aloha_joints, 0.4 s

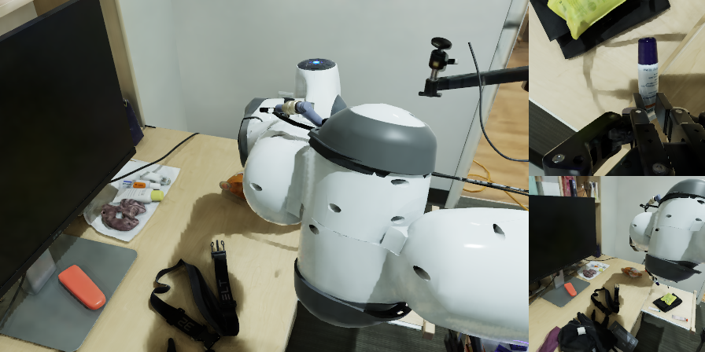R joints -157 -78 110 -105 78 115 -28, 465 -386 54, -9 -5 -99, 74 67 -10, 16. Camera 284 386 779, 29 -71 -64, -92 -38 0
[-2.742, -1.369, 1.925, -1.836, 1.363, 2.002, -0.487, 0.19]

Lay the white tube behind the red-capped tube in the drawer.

[-2.855, -1.457, 1.965, -1.818, 1.525, 2.138, -1.287, 0.00]
